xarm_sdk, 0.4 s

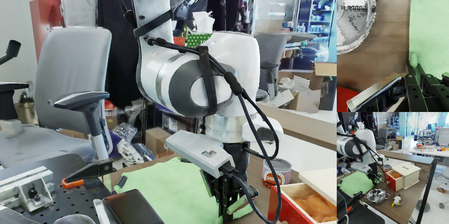R 523 -23 18, 1 -1 -100, -4 100 -1, 9. Camera 179 -383 371, 49 83 -28, 86 -51 0
arm.set_servo_cartesian([523.4, -22.6, 17.7, -179.6, 0.4, -177.7])
arm.set_gripper_position(86)

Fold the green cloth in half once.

arm.set_servo_cartesian([514.0, 36.1, 122.4, -179.7, -0.1, -178.2])
arm.set_gripper_position(0)
